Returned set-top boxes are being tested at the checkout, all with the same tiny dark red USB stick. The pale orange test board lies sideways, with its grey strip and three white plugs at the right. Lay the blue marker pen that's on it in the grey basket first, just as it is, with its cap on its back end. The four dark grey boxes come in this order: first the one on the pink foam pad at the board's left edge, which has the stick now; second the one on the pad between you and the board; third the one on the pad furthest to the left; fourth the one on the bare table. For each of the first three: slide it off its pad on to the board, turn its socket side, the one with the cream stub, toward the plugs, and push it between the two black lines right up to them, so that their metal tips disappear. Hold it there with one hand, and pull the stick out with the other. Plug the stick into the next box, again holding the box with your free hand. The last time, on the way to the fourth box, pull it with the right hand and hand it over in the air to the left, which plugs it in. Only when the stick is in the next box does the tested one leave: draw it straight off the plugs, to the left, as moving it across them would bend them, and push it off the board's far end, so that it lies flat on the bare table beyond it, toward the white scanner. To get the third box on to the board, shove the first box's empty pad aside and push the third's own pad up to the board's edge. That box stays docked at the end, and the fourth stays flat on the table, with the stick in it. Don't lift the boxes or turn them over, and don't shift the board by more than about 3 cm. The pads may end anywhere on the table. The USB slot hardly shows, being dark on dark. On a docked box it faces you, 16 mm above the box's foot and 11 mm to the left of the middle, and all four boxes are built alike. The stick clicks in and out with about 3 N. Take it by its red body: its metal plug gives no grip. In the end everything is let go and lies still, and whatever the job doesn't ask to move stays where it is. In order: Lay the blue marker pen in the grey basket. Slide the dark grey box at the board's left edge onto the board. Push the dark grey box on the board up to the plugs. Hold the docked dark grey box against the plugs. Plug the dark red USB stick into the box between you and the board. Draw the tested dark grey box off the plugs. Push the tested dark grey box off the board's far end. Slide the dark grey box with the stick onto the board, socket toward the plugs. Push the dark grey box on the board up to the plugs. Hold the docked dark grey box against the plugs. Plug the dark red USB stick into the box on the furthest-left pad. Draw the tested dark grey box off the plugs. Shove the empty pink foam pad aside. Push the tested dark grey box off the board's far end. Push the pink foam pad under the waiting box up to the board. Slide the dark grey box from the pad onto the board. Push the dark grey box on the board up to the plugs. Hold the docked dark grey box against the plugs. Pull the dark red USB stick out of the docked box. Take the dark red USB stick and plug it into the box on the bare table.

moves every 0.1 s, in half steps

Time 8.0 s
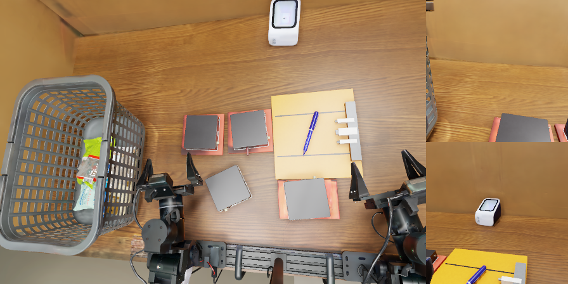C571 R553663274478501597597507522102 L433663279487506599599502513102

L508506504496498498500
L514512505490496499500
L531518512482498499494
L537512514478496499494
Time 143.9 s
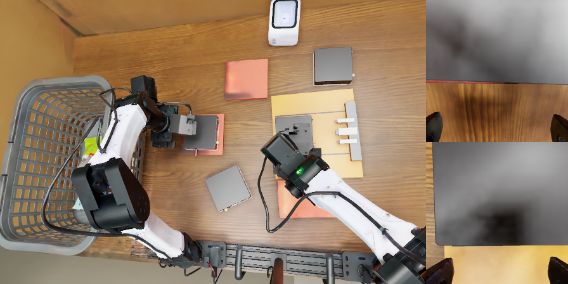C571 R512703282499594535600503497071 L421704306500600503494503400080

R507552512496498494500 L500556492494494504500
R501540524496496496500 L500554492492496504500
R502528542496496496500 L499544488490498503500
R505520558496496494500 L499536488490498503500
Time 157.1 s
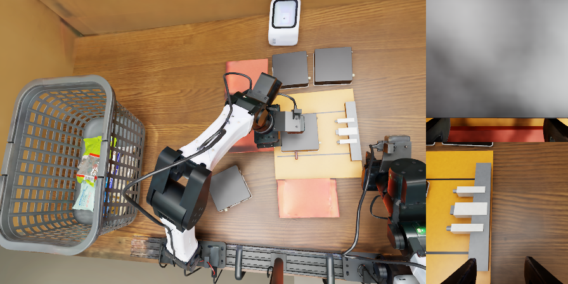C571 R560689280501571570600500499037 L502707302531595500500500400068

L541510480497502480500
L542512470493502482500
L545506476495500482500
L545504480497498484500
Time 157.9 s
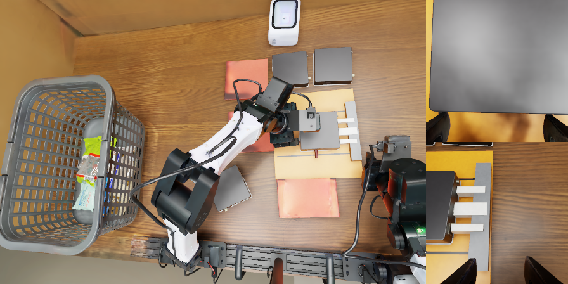C571 R560689280501571570600500499037 L515706302546588505500506400068

L517514479
L517514479
L517516479
L517514479
L517516479
L517516479
L517514479
L517514479
L517514479
L517514479
L517514479
L517516479
L517514479
R483492511502508502500 L493508484498502496500
R465486522506514502500 L469500490500502494500
R435486525506516504500 L472472491500502494500
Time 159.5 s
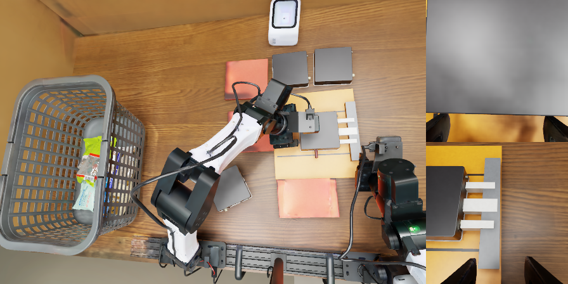C571 R555691280500573569600500501037 L515708301548588504500505400068

R419478528510518503500 L480436495502502494500
R399472531512516505500 L494410504505508488500
R389472530514516507500 L510398507507512480500
R395484526512514505500 L536408508502524466500
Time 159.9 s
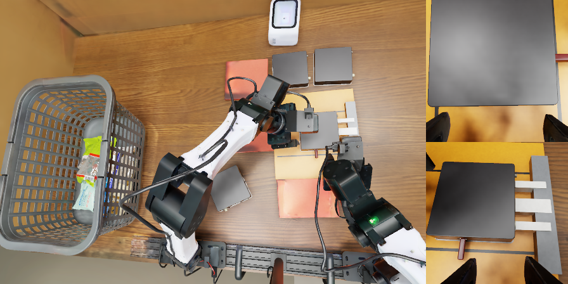C571 R536692280499573568600499503037 L516700300552585499496502400068

R407494519510510505500 L554424501494534456500
R447520513506510502500 L564450501493538450500
R476542507504510500500 L562484499492538452500
R494534508506508500500 L540512496490528466500
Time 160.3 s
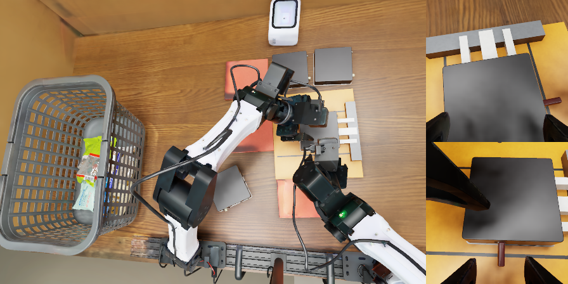C571 R527697282499573569600500502037 L526694300569571486480500402068

R502528502506506502500 L524516503495520474500
R504514502506504500500 L506518504499510484500
R502506502 L496526502499506490500
R502504500 L488522501
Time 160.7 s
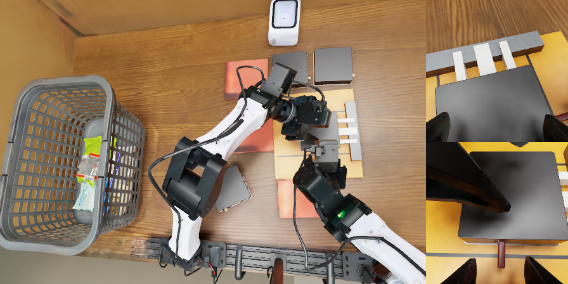C571 R527699282499572570600501501037 L530697300574564480474501404068

L484520497
L482514497
L482512499
L482514499
